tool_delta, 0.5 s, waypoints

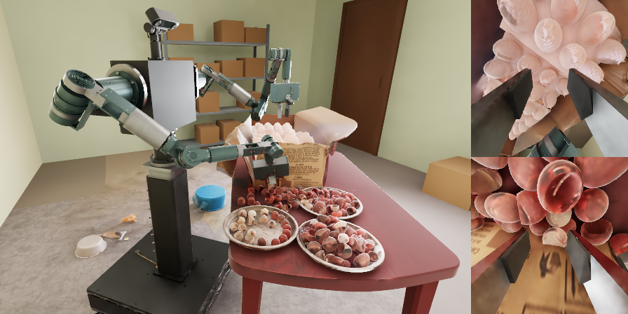R 171 531 1099, 17 87 47, -98 17 5, 42. L 238 251 1296, 0 100 0, -82 0 -57, 40. Camera 578, 0 34 94, 100 0 0

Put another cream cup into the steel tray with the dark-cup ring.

R501507507499500519499 L500500500500500500499
